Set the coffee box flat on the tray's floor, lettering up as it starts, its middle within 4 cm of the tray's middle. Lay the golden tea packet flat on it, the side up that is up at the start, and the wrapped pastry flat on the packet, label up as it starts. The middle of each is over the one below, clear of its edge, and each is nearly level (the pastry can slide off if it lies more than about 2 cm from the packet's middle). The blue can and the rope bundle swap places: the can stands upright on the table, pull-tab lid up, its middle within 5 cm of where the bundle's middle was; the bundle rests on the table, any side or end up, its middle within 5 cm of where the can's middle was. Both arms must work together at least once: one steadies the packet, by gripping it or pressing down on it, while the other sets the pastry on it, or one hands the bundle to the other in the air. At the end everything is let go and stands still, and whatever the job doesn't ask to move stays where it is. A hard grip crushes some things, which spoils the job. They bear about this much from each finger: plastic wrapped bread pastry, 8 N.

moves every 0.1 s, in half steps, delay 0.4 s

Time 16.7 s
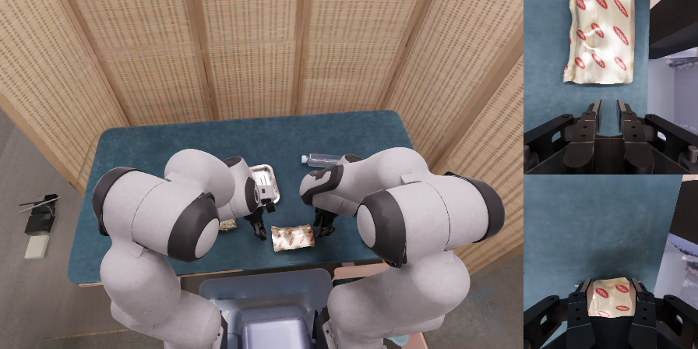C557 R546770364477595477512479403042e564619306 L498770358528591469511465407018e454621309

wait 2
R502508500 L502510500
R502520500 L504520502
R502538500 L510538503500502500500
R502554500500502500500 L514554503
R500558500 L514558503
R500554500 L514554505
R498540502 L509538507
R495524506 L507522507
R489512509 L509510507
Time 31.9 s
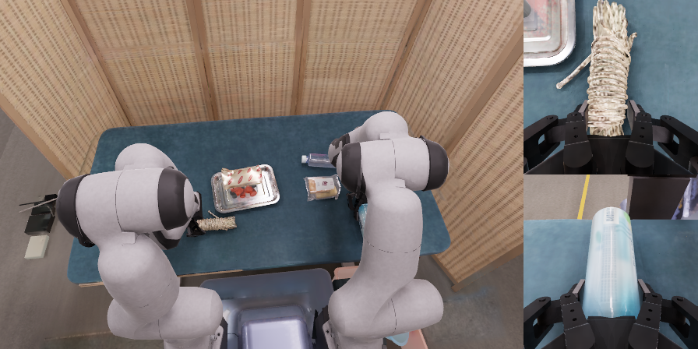C557 R593777378506572431400499492054e566642345 L440778371533594504516498401041e441622312

R331434484529456549490 L361354461500498496490
R327438481529456553490 L363368465
R329442482529458553490 L378390468494502499490
R331446484529458555490 L392408470494502501490
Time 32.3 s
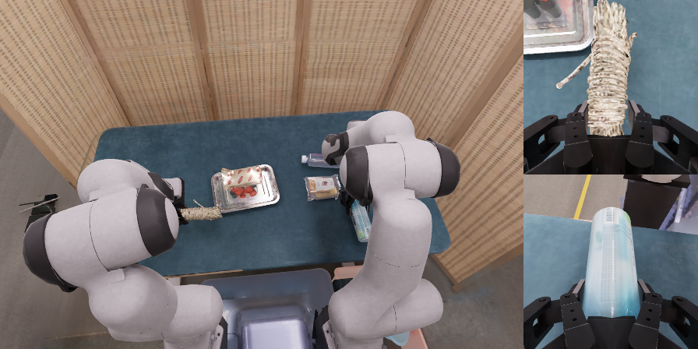C557 R582769379506578438403491479054e565633336 L426760373533594504514500401041e438617296

R332450488529458553490 L418432470492504501490
R332452488529456553490 L437448468492504501490
R332454490529456553490 L461466466492504501490
R330454492529454553490 L477480466492504501490
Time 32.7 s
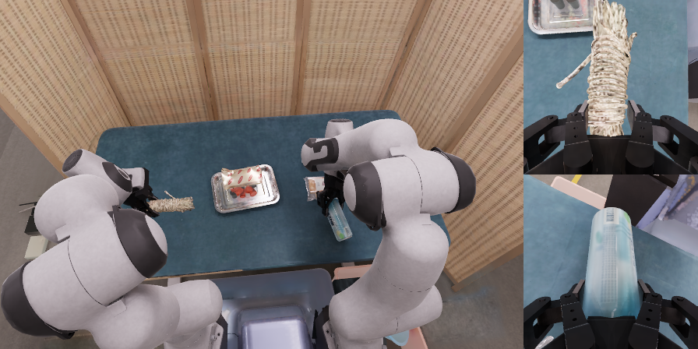C557 R557762378500587452414475455054e563625322 L406742372535593507515502401041e437616283

R330454492531454553490 L485490466492504501490
R328456494531454553490 L489492465492504501490
R328456494531454553490 L489492465492502501490
R326458493531454551490 L489492465492502501490
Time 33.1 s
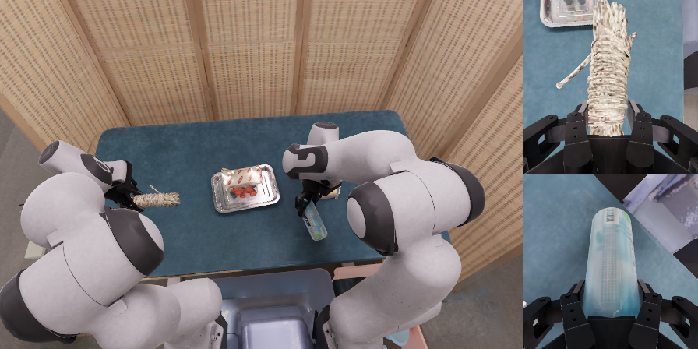C557 R533758376488593464434465434054e561620311 L398735372535594508515502401041e436616282

R326460493531454551490 L491492471492500501490
R324460495531454553490 L494490479
R322464495529454553490 L499490490
R319466499529454553490 L502490496
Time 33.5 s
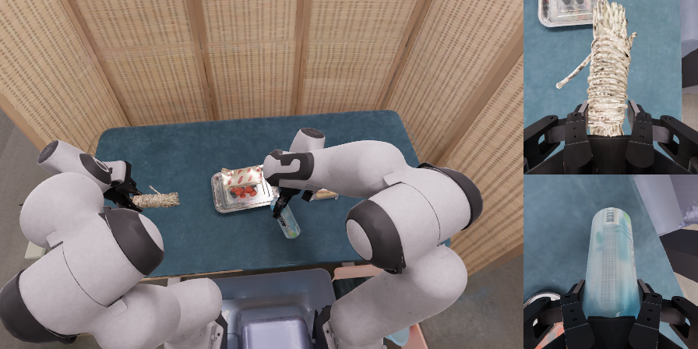C557 R509755375472593475460465416054e559619306 L397735371535594506514501401041e436616282

R313472506529454553490 L506492499
R306478512529454553490 L506494499
R312488514527456551490 L506498499
R320494515525460549490 L506502499
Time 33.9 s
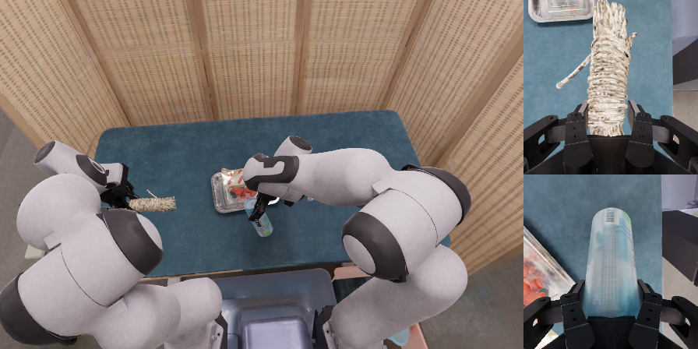C557 R487751372456588481487474404054e555619305 L395735368534594503513498401041e436616282

R348506518520468540490 L506504499
R372514520515476534490 L506506499
R406522521508486525490 L504506500
R428526519504492520490 L504504500
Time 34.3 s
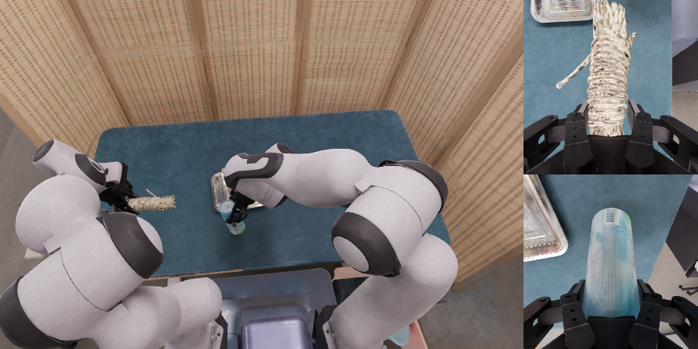C557 R465749370442580483514489402054e550621309 L395733368534594503514498401041e436616281

R444512519502496516490
R448498517500498516490
R448484517500498516490 L498500504
R448476517500498516490 L498500504
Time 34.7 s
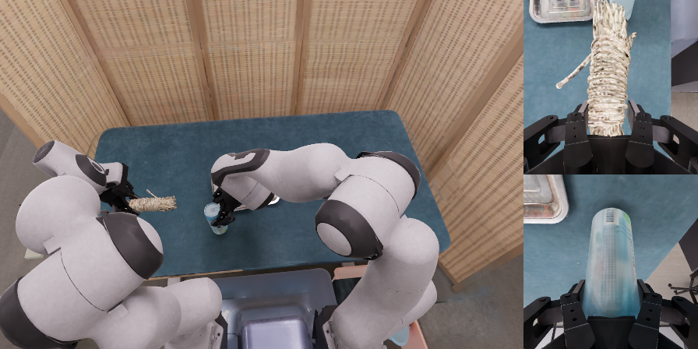C557 R453754370436575481526498403054e545626316 L396734368535594503514498401041e436616281

R450476515500498516490 L498500504
R452476514501498514490 L498500504
R457480510501498512490
R469486507499498510490
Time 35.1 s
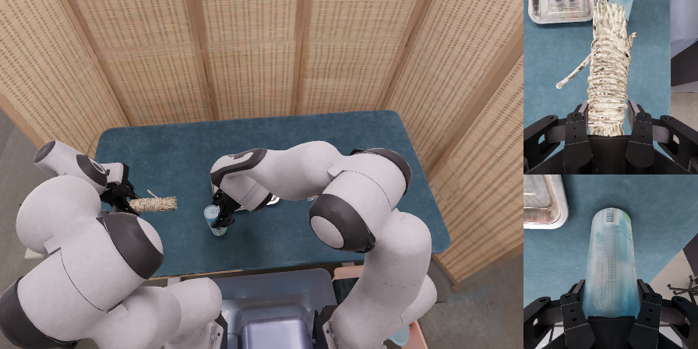C557 R452757370436574481527498404054e543628320 L396734368535594503514498401041e436616281

R482494502497498506490
R496500500
hold
R506500499
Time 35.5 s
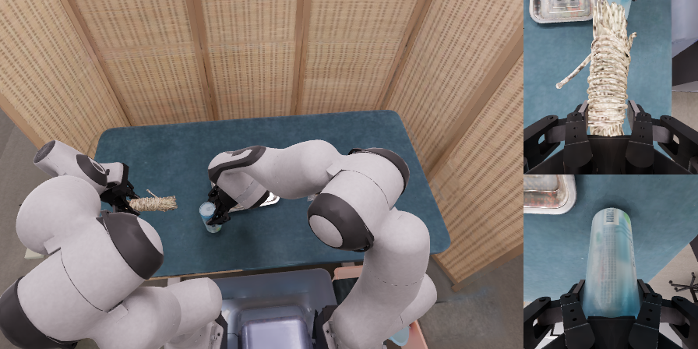C557 R448755372433572481527500404054e542628321 L396734368534594503514498401041e436616281

R506498499
R506496501
R506496501
R506496501
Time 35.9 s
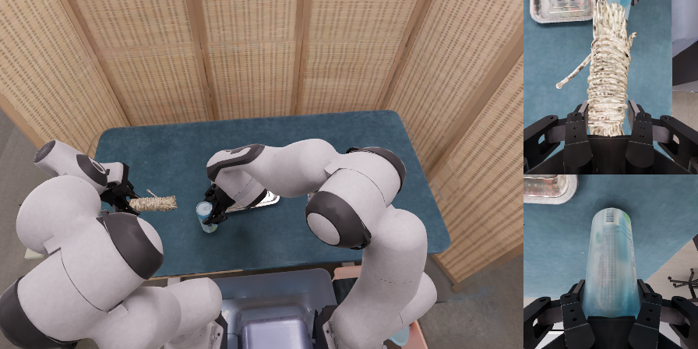C557 R445755372432570480528500404054e541629322 L396734368534594503514498401041e436616281

R506496499
R504496498
R504496496
R504496496
R504508496
R504520496
R504526496
R504530498
R502530500
R500526502
